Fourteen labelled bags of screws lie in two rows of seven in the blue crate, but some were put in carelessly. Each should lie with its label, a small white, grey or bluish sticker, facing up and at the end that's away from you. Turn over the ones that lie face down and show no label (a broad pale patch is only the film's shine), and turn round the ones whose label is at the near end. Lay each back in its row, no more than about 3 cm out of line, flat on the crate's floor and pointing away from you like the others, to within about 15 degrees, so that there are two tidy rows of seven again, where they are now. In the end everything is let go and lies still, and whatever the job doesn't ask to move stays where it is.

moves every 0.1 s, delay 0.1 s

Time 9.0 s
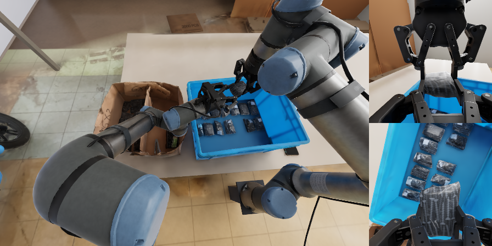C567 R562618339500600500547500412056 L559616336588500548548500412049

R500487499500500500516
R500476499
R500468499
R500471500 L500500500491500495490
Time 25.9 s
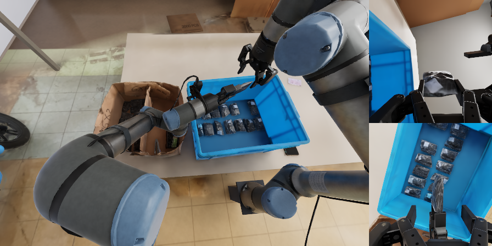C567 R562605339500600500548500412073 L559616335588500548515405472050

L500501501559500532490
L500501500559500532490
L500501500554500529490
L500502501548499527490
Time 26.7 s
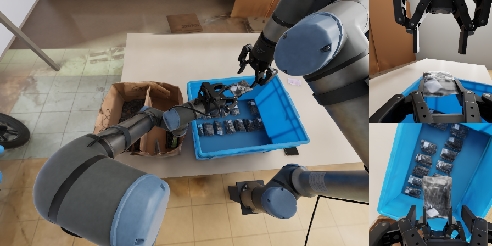C567 R562605339500600500548500412073 L559616336588500548548500412050

hold
hold
hold
hold
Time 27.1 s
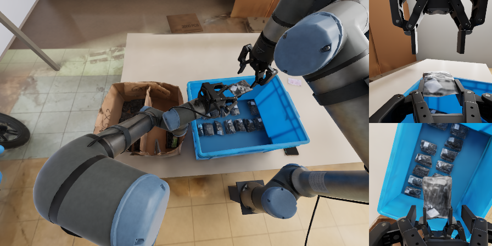C567 R562605339500600500548500412073 L559616335588500548548500412050

hold
R500504499
R500507499
R500515500
R500521500
R500526500
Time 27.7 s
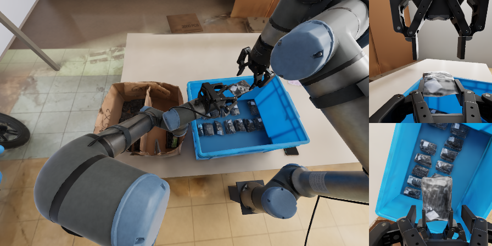C567 R562611339500600500548499412073 L559616336588500548548500412049

R500526500
R499519500
R500513500
R500504500500500500460
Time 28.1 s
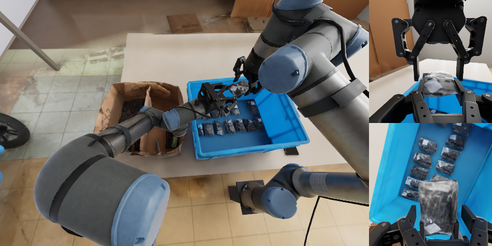C567 R562618339500600500548499412073 L559616336588500548548500412049

R500500500500500500460
R499498500501500500460
R499499500501500501460
R499499501501500501460
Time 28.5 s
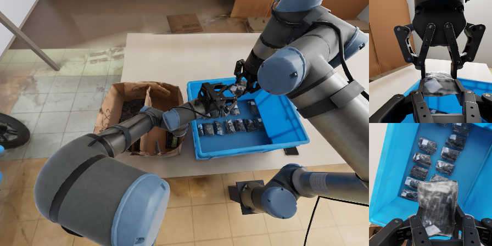C567 R562619339501600500548500412049 L559616336588500548548500412049

R499499500500500501460
R499499501500500500460
hold
L499500500500500500525
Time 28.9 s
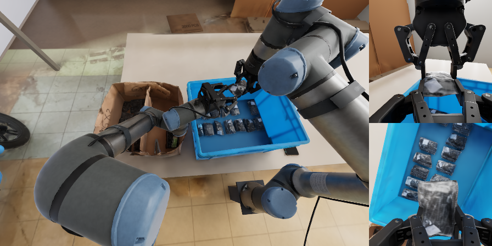C567 R562619339500600500548500412049 L559616336588500548548500412049

L499500499500500500525
L493500496500500500525
L487500493500500500520
R500501499 L473499485500500500507
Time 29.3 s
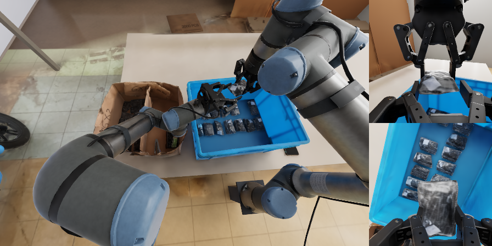C567 R562618339500600500548500412049 L557616334588500548548500412075

R500502499 L463499480
R503509501 L452499478500499500500
R507516503 L448499481500498500500
R516528508500510500490 L439499492500495500500
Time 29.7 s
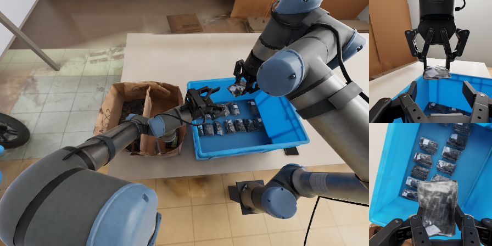C567 R563621339500600500548500412048 L541616327588500548548500412074

R522535511500520500490 L432498502500492500500
R532547516500541500490 L432499519500489500500
R537555519500555500490 L437499528501488500500
R543562522499566500490 L444500536501487500500
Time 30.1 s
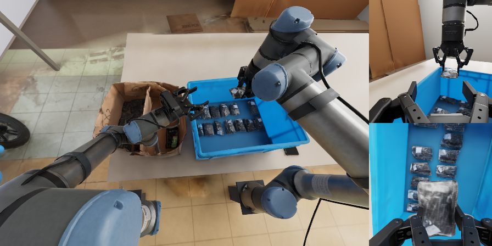C567 R573637344500600500506500400048 L518616332581500558558500419074

R544563523499567500490 L445499536500487500500
R545565523499567500490 L451500533499488500500
R544565523500567500490 L455499530500490500500
R545565522500565500490 L471499520501493500500
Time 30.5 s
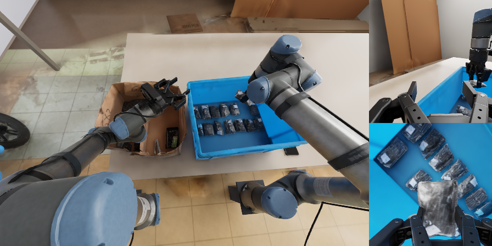C567 R589660353500600500428500431048 L499616344571500570570500429074

R545564522500562500490 L482499513500496500500
R543564521499543500490 L494500505
R540564520499526500490 L496499503
R532560516499509500490
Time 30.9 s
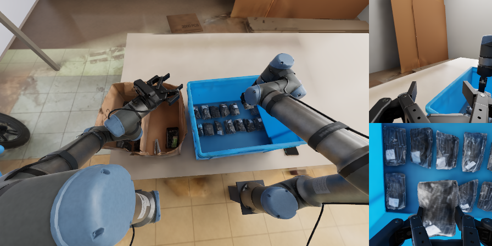C567 R604683361500600500401500483048 L495616348569500572572499431074

R526555512500504500490
R515544507
R510537503
R504526500
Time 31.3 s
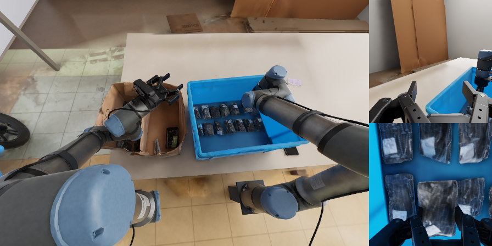C567 R611700365500600500401500487048 L495616348569500572572499431074

R503521499
R501514499
R501512499
R501508499499500500516
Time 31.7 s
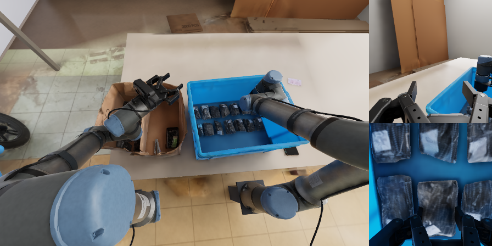C567 R612706365500600500401500487048 L495616348569500572572499431074

R501506499499500500516
R501503499500500500516
R501502499500500500512
hold
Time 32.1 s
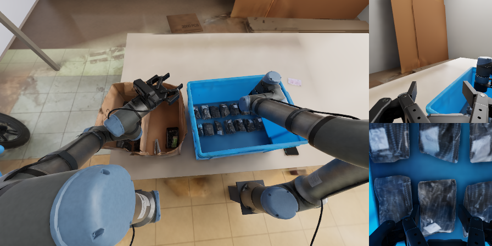C567 R612707365500600500401500487064 L495616348569500572572499431074

hold
hold
R500494500
R500488500
R498478500
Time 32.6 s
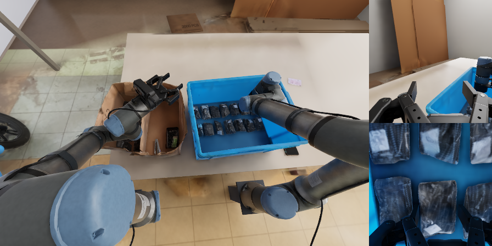C567 R612706365500600500401500487064 L495616348569500572572499431074

R496472499
R479473497
R463478495
R441489491500501500500
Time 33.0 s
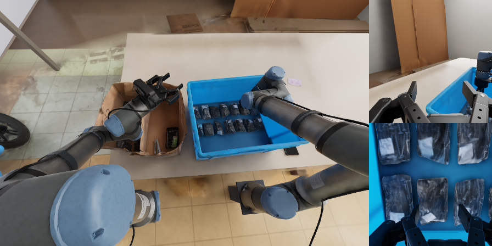C567 R605697364500600500401500487064 L495616348569500572572499431074

R432495488
R424500486500502500500
R425499487
R429500487500502500500
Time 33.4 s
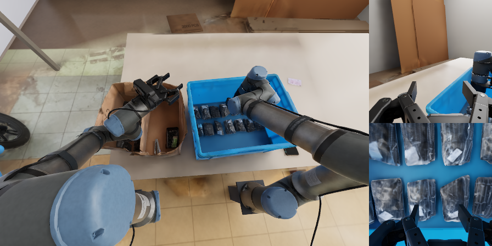C567 R580696360500600500401500489064 L495616348569500572572499431074

R434499488
R453500492500502500500
R469500495
R488501498
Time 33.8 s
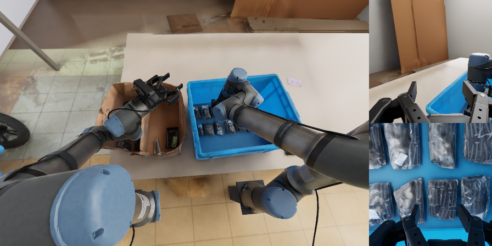C567 R561696357500600500400500491064 L495616348569500572572499431074

R494500499
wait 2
R500504500
R500509500500499500500
R500516500
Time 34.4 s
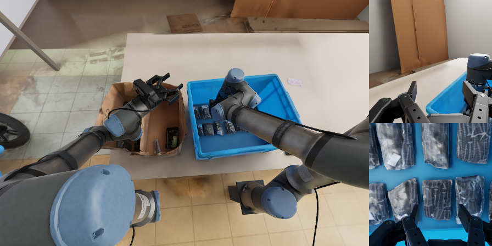C567 R560697357500600500400500491064 L495616348569500572572499431074

R500521500
R500520500
R500517500
R501514500
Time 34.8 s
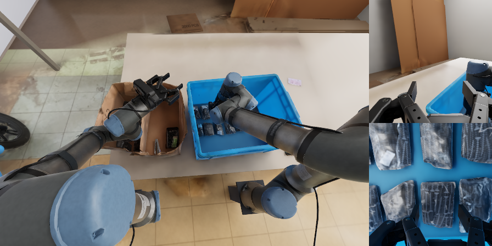C567 R560704357500600500400500490064 L495616348569500572572499431074

R501515500
R501512499
R500509499
R500503499500499500460
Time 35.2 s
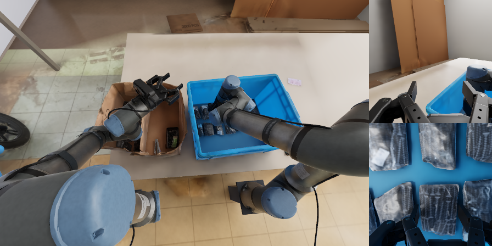C567 R560708357500600500401500490064 L495616348569500572572499431074

R500501500500499500460
R500499500500499500460
R500499500500500500460
R500499500500500500460
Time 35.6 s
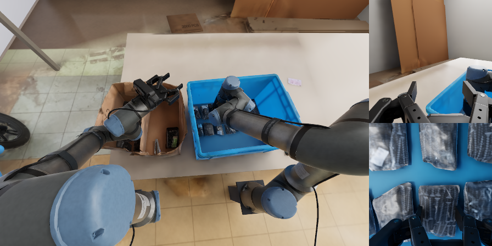C567 R560708357500600500401500489051 L495616348569500572572499431074

R500500500500500500460
R500495500
R500491500
R500479500
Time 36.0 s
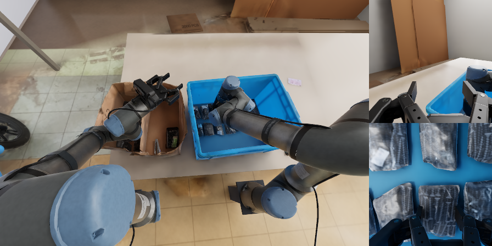C567 R560707357500600500401500489051 L495616348569500572572499431074

R500471500
R500455498
R500447496500498500490
R500436494500490500490
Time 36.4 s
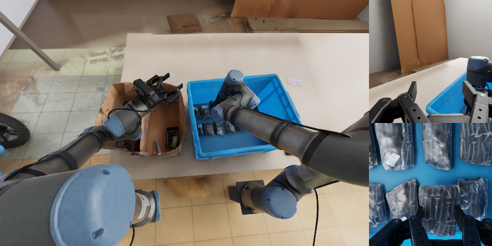C567 R560693356500600499401500489051 L495616348569500572572499431074

R501433492500482500490
R501429489501470500490
R501430487501462501490
R501429486500455501490
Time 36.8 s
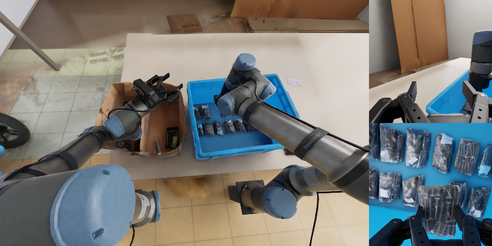C567 R560668352500600500410500457051 L495616348569500572572499431074

R501430486500453500490
R501430486500452500490 L511501496500502500500
R501430486501452500490 L521501493500503500500
R502434486500452500490 L546501485500508500500
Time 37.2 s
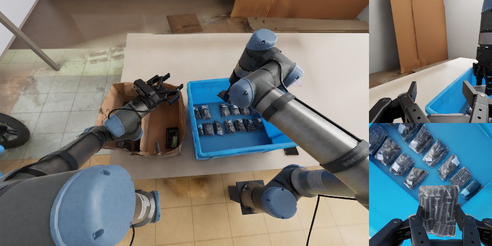C567 R561642347500600500450500413051 L498616346570500571571500430074

R501438485500452500490 L562501481500510500500
R502450486500452500490 L576502476500513500500
R501459487500452501490 L576502476500513500500
R501474489500457501490 L576502476500514500500
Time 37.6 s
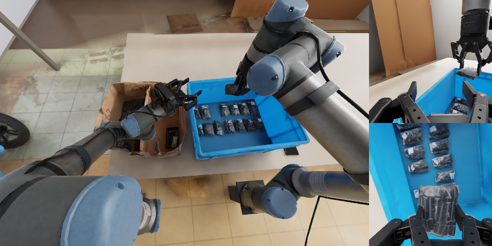C567 R562623342500600500510500400050 L522616339580500560560500420074

R500482491500463500490 L575502476500513500500
R500492494500475500490 L559502481500510500500
R500496496500483500490 L543502486500507500500
R500499498500493500490 L520502494499503500500
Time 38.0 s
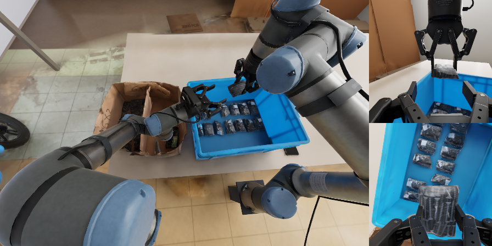C567 R562619339500600500545499411050 L544616331587499549549500413074

R501499499500497500490 L509502498
hold
hold
hold
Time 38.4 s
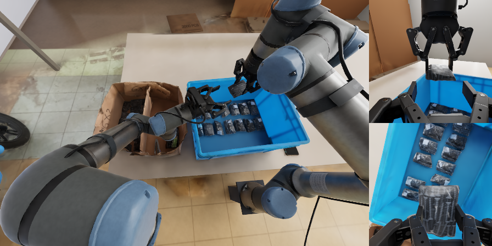C567 R562618339500600499547499412050 L547616331588500548548500412074

hold
L506500502
L512500505
L525499511
L534499515
L532499514
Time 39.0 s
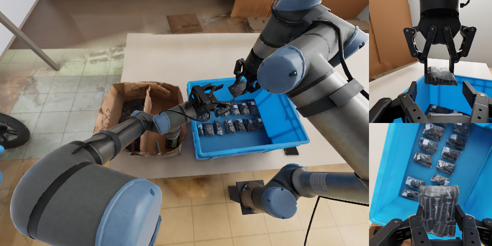C567 R562618339500600499547499412050 L554616334588500548548499412074

L523500510
L510501505500501500460
L504501501500501500460
L500501500500500500460
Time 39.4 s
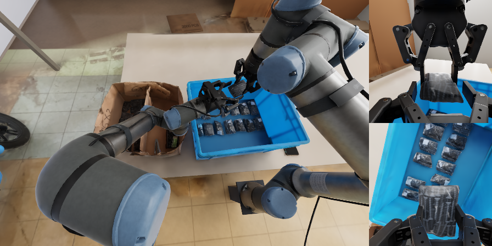C567 R562618339500600499547499412050 L560616336588500547547499412059

L499501500500499500460
L500501500500500500460
L500501500500500500460
L500501500500500500460
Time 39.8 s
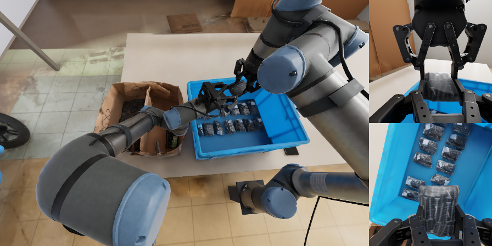C567 R562618339500600499547499412050 L560616336588500548548500412050

hold
hold
R500500500500500500522
R500499500500500500522
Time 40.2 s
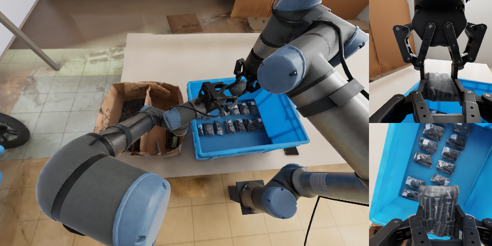C567 R562618339500600499547500412051 L560616336588500548548500412049

R500493500500500500522
R500488500500500500516
R500477500
R500470500
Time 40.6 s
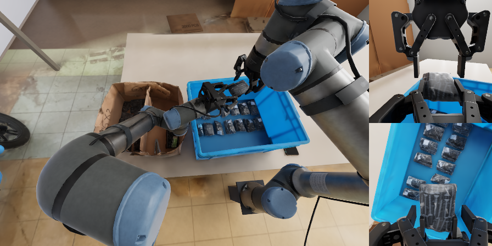C567 R562614339500600500547500412072 L560616336588500548548499412049

R500472500 L500499500491500495490
R500480500 L500499500483500491490
R499492500 L500499500466500482490
R499497500 L500499500457500476490
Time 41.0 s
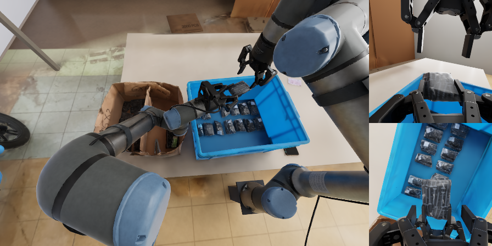C567 R562605339500600500547500412072 L560616337588500548547477415049

L500498499446500470490
L500498500444500469490
L500499500441500468490
L499498500442500468490
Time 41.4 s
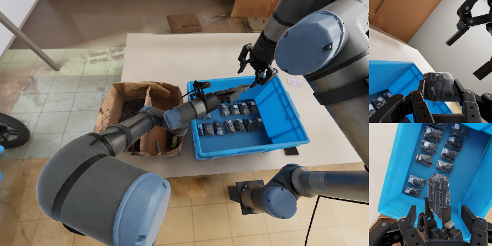C567 R562605339500600500547500412072 L560616336588501548524413456049

L499498500442500467490
L499498500442500468490
L499499501442500468490
L499500501442500468490
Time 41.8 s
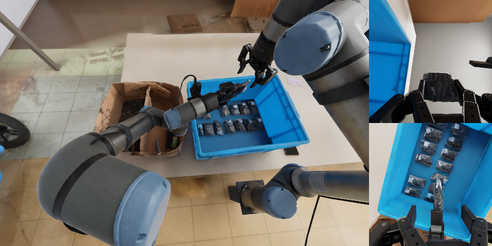C567 R562605339500600500547500412072 L560616336588501547485406529049

L499498500442499468490
L499500500441500468490
L500499500446500471490
L500498499452500473490
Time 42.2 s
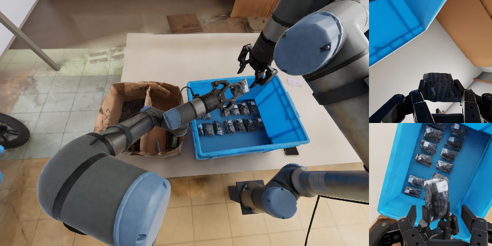C567 R562605339500600500547500412072 L560616336588500547456462582049

L499499501466500481490
L500498499478500487490
L500499500491500495490
L500499501496500498490
